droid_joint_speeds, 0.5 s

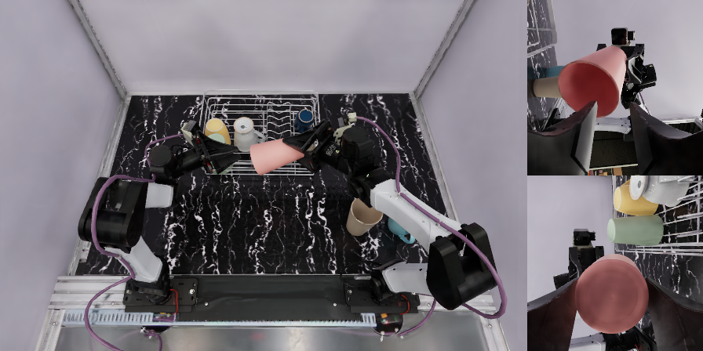R joints 24 75 46 10 -19 71, 332 -60 235, 69 67 -28, -3 -36 -93, 68. L joints -8 96 33 73 56 -102, 324 101 224, 44 -89 10, 2 12 99, 37. Camera -174 12 952, 50 1 -86, 0 -100 -1

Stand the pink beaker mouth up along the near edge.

[-0.02, -0.08, -0.21, 0.27, 0.03, 0.22, 0.70, -0.11, 0.02, 0.03, -0.02, -0.10, 0.02, 0.57]
